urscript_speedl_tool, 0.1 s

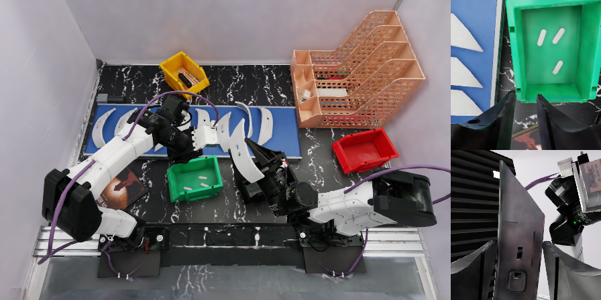R 46 631 357, -50 -32 81, -68 72 -15, 48. L -114 802 421, 42 90 14, 16 8 -98, 22. Camera 946, 1 87 49, 100 -1 0

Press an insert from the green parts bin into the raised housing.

speedl(in_tool([0.000, 0.000, 0.000, 0.00, 0.00, 0.00]), a=5) # right
rq_move(238) # right
speedl(in_tool([-0.028, 0.063, 0.012, -0.29, 0.09, 0.29]), a=5) # left
rq_move(193) # left
